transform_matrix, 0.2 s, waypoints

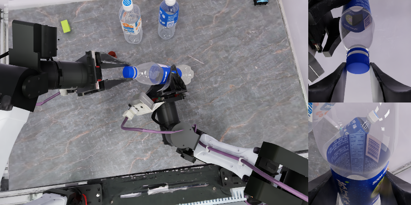R 345 -47 188, 98 13 12, -1 -67 74, 48. L 324 57 280, 12 -75 -65, 98 0 17, 29. Camera 166 5 726, 17 -2 -98, -12 -99 0
right matrix: -0.174 -0.007 0.985 0.345 0.733 -0.669 0.125 -0.047 0.658 0.743 0.122 0.188; gripper: 0.048
left matrix: 0.129 0.985 0.115 0.324 0.664 0.000 -0.748 0.057 -0.737 0.173 -0.654 0.280; gripper: 0.029

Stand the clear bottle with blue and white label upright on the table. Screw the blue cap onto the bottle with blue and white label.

right matrix: -0.195 0.001 0.981 0.345 0.723 -0.676 0.145 -0.046 0.663 0.737 0.131 0.190; gripper: 0.034
left matrix: 0.142 0.983 0.114 0.324 0.681 -0.013 -0.732 0.051 -0.718 0.182 -0.672 0.274; gripper: 0.022
